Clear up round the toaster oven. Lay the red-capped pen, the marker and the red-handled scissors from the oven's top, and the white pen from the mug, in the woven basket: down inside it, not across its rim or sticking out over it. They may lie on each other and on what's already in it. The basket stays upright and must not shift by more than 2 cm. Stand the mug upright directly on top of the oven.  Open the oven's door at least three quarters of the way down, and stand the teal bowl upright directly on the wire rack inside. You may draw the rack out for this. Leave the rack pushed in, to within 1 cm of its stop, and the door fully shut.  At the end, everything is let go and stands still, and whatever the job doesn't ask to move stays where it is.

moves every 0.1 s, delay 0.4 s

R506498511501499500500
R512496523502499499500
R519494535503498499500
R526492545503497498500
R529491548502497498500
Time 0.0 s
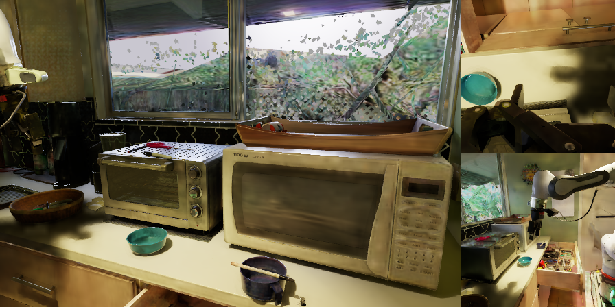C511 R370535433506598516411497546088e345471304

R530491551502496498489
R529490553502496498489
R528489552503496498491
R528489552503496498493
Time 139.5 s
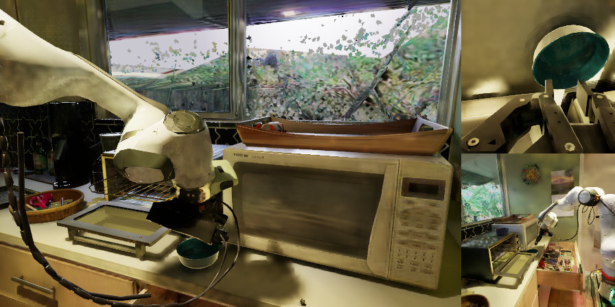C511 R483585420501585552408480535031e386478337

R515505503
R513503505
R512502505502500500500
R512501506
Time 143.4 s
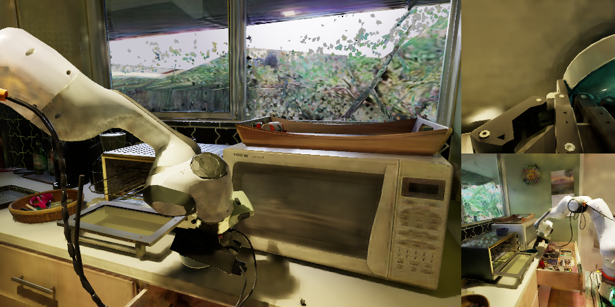C511 R490603429500584554408479534005e399489347

R500501498
R500501498
R500501498
R500501498
R499502498
R496491496
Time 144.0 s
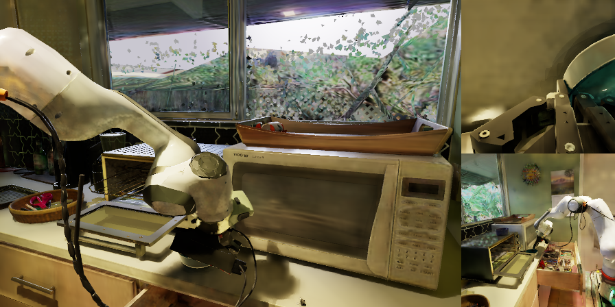C511 R490603429501585553408479534005e399489347

R493480494
R492476493
R490472494
R488476495
R486482496
R486488496
R487491497
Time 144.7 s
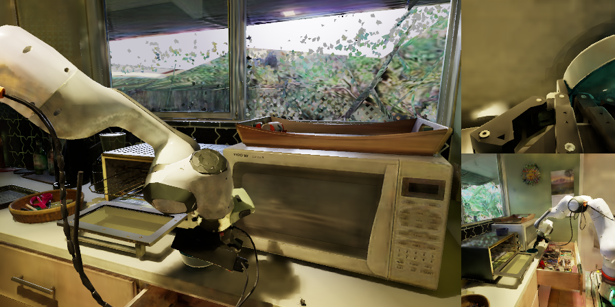C511 R491600427502585552408481534005e398488346

R490492497
R493494498
R497496499
hold
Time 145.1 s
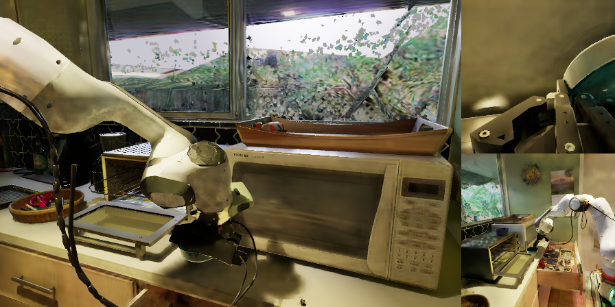C511 R489598427501585553408480534005e396486345

hold
R502502501
R502502501
R502501501
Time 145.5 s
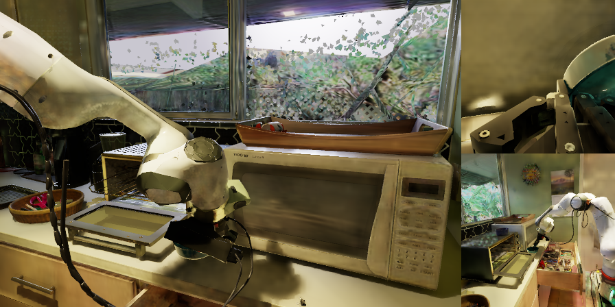C511 R487596426500585553408479534005e395485344

R502501501
R502501501
R502501501
R502501501
R502501501
R501488501
R499475502
R497453503
R495434503
R491423504
R487419505
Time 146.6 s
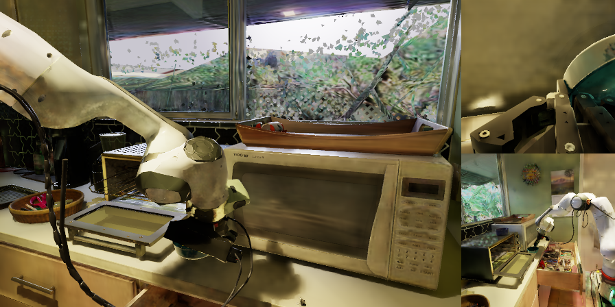C511 R488595426500585552408479534005e394484343

R481431508
R477443511
R470460515
R465471519
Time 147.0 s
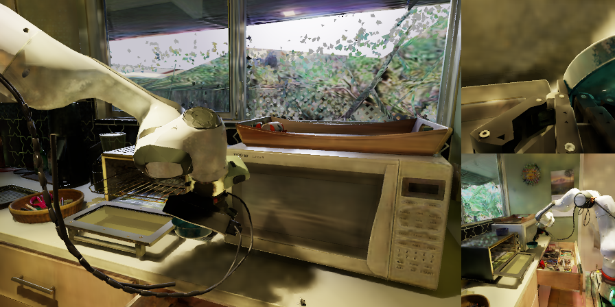C511 R486573427500585552408480534005e387479339

R460483521
R456491522
R454497522
R454499522
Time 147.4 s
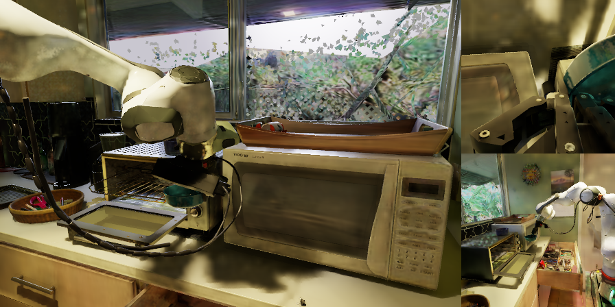C511 R480561432501585553408479534005e381476335

R456500521
R456500521501502498496
R456500521501502498496
R457500521501502498496
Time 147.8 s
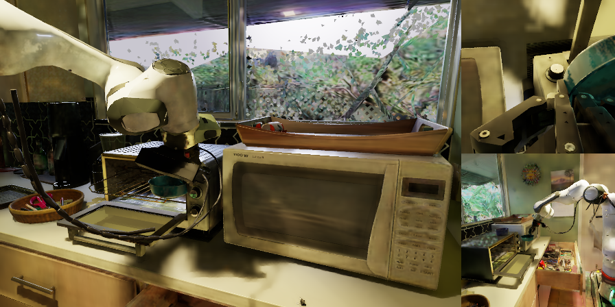C511 R467559439498585552408478533005e377474334

R459500523501501498496
R461500525502501497496
R467500530502501497496
R472501534501501498496
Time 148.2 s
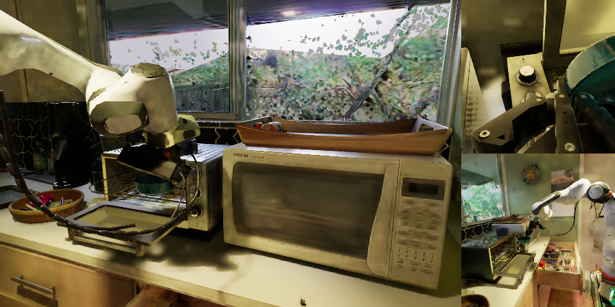C511 R455560447498585552409477534005e373473334

R483502540
R494503544
R503503538
R509505539
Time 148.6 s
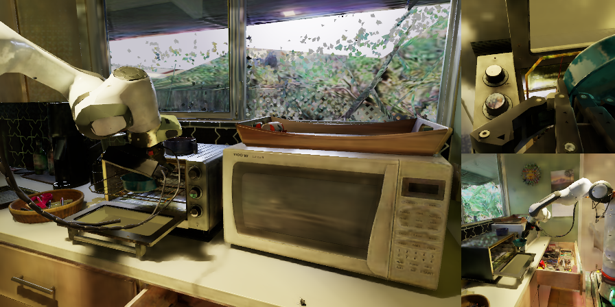C511 R443560456498585552408478533005e371473335

R511505537502501498496
R511504536502501498496
R509502534
R507505527
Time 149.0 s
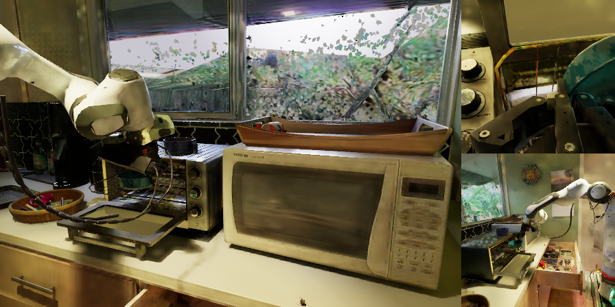C511 R441562465499586551408479534005e373475339

R505506522
R504508517
R504508515
R503507514
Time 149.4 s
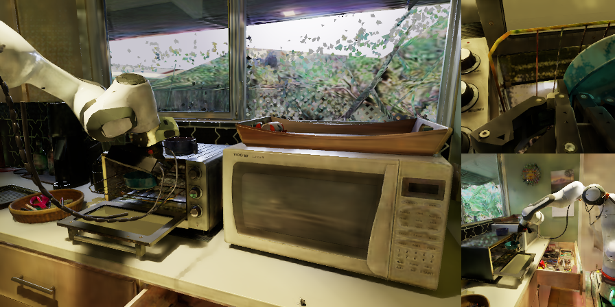C511 R442563470500586551408479534005e376477343

R503507514503501499496
R502505514503500499496
R502502513503500499496
R501501512
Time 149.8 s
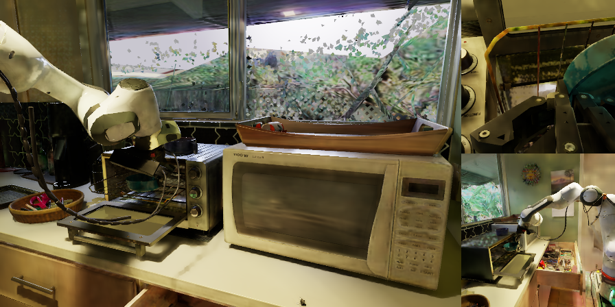C511 R443566471500586551408479534005e377478345

R501501511
R501501511
R501501511
R501501510
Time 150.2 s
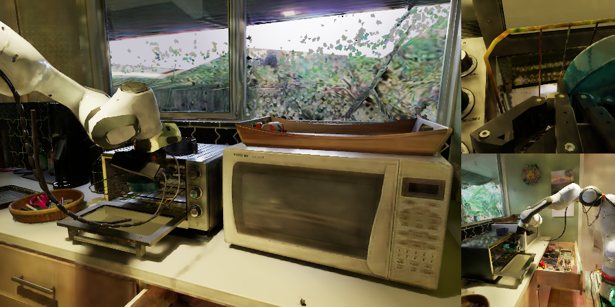C511 R443567472500586551408480535005e377479346

R501501507502500500524
R501500504501500500524
R500500502501499500522
R500498501500499500513
R501497499
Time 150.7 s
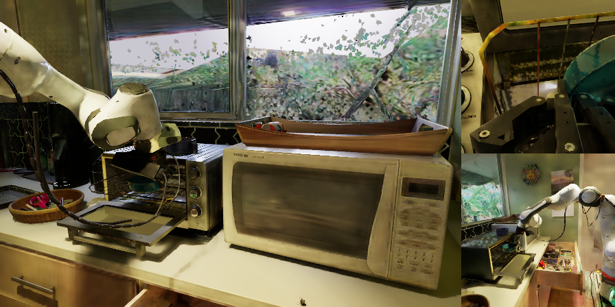C511 R443568474501585553409480535006e378479347

R501497498
R500499498
R500500497
R500500497
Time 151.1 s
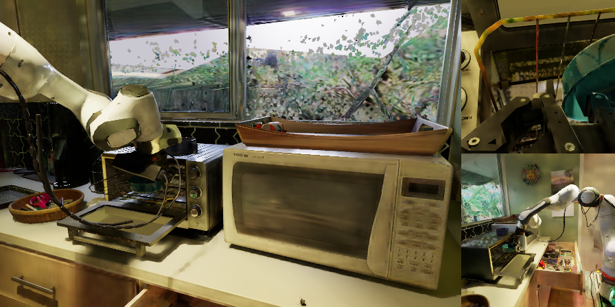C511 R443568475501585553408479534029e378480348

R500500497
R499500497
R499500498
R498500498
R499499498
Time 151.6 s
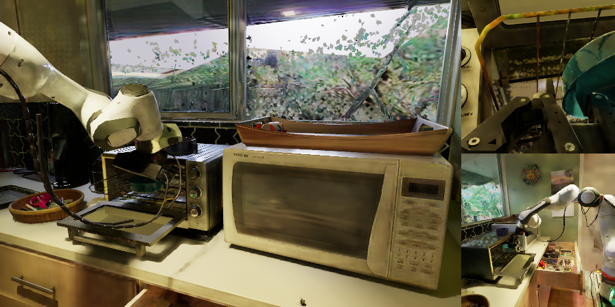C511 R444568475501585553408479534029e378480348

hold
hold
hold
hold
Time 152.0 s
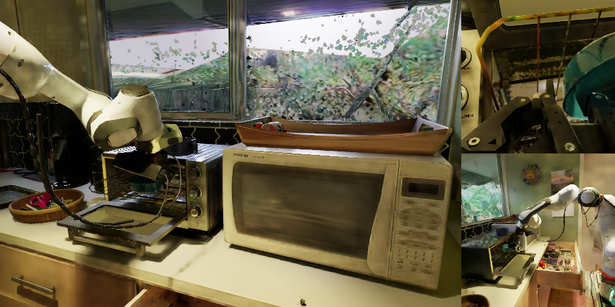C511 R443568475500585553408479534029e378480348

hold
R499488492
R500477485
R496475473500501498500
R492477463500501495500
R485495455499502492495
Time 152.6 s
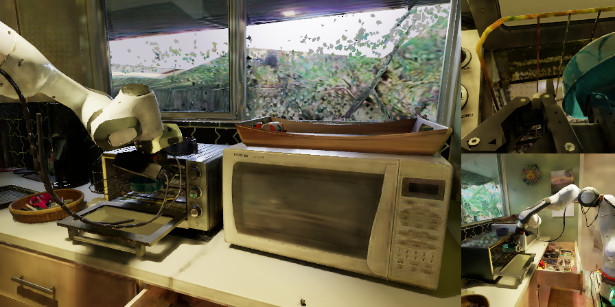C511 R443566475500585553408479534029e377479346

R479510450498503490495
R478521449498504488500
R476526452499504487487
R475527454499505487487
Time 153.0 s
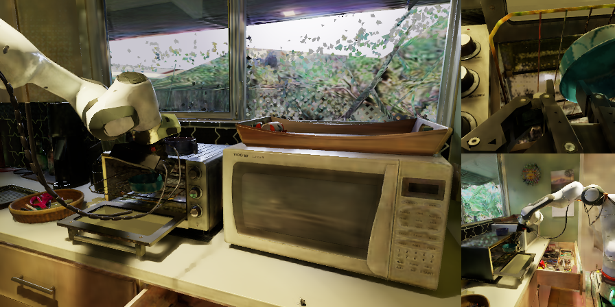C511 R443560469502585553408482533028e374476341

R480532467500505490482
R485535480501505492491
R494533499502504495490
R502530514502503497500
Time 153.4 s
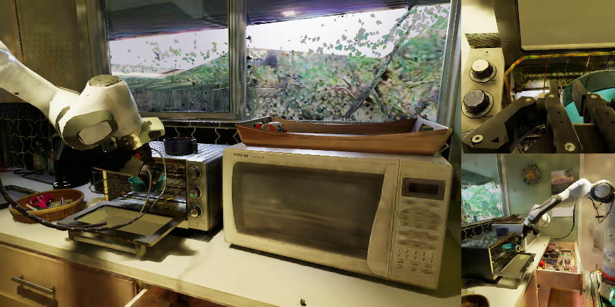C511 R438567455515585550407495535011e368473334

R509520531502502499500
R515513544502502499500
R516507548503502499500
R518505553503501500500
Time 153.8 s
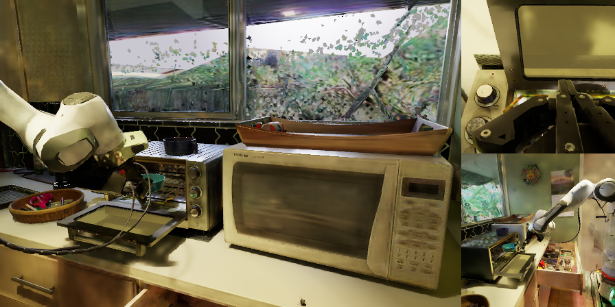C511 R435575452519585549407500537001e367473334

R517505553
R517502552
R514501544
R512501540502501500500
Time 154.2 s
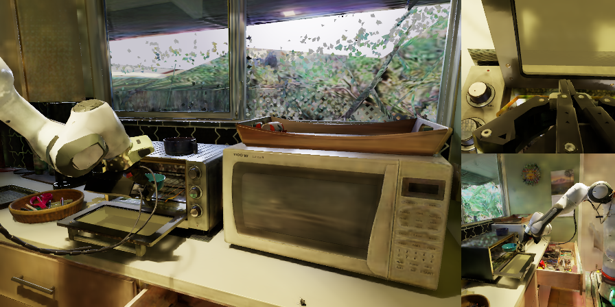C511 R439577461520585549407501536001e372475341

R511501536502500500500
R510500533
R508500529
R507500526
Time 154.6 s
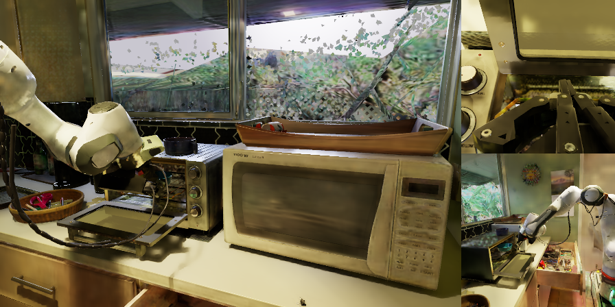C511 R442578470519585549406501535001e376479347

R506500524
R506500524
R506500524
R506500524
